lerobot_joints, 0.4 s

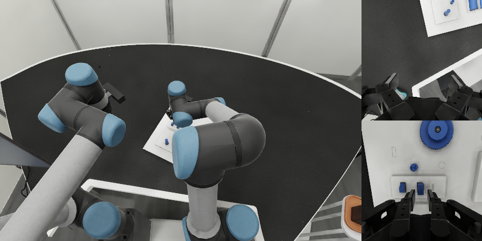R joints -168 -69 112 -133 -90 38, 495 -8 63, -1 0 -100, -44 -90 0, 23. L joints -204 -117 115 -88 -90 18, 328 246 327, 0 0 -100, -67 -75 0, 85. Camera -84 -46 1051, 52 2 -86, 2 -100 -2
{"right_j1.pos": -167.8, "right_j2.pos": -69.2, "right_j3.pos": 112.4, "right_j4.pos": -132.7, "right_j5.pos": -90.0, "right_j6.pos": 37.9, "right_grip.pos": 27, "left_j1.pos": -204.1, "left_j2.pos": -116.6, "left_j3.pos": 115.0, "left_j4.pos": -88.4, "left_j5.pos": -90.4, "left_j6.pos": 17.6, "left_grip.pos": 100}

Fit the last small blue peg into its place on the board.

{"right_j1.pos": -167.8, "right_j2.pos": -69.8, "right_j3.pos": 111.9, "right_j4.pos": -132.1, "right_j5.pos": -90.2, "right_j6.pos": 38.2, "right_grip.pos": 100, "left_j1.pos": -204.1, "left_j2.pos": -116.6, "left_j3.pos": 115.0, "left_j4.pos": -88.4, "left_j5.pos": -90.4, "left_j6.pos": 17.6, "left_grip.pos": 100}
